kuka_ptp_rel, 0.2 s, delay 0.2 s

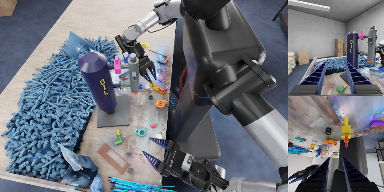R joints -34 -58 41 -100 -109 83 -14, 194 -119 121, -44 58 -69, -73 -68 -11, 38. L joints 42 70 -17 -110 37 -72 86, 253 310 294, 82 -47 33, -49 -87 -1, 53. Camera 278 469 887, -3 -53 -85, -100 5 0

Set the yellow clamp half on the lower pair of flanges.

R: PTP_REL {A1 -0.24, A2 0.50, A3 3.19, A4 -3.01, A5 6.09, A6 -1.29, A7 2.67}
R: GRIP(38.2)
L: PTP_REL {A1 0.23, A2 -0.52, A3 0.57, A4 0.00, A5 -0.46, A6 0.34, A7 -0.36}
L: GRIP(52.9)
